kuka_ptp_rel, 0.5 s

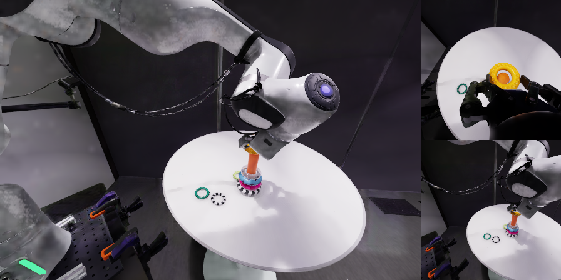R joints -16 31 -21 -97 62 113 63, 654 -247 219, 45 54 -71, 77 -64 0, 87. Camera 196 -489 514, 60 64 -48, 73 -69 -1

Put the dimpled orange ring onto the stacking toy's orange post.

PTP_REL {A1 -0.32, A2 3.70, A3 0.68, A4 0.09, A5 2.53, A6 1.74, A7 -3.24}
GRIP(46.2)
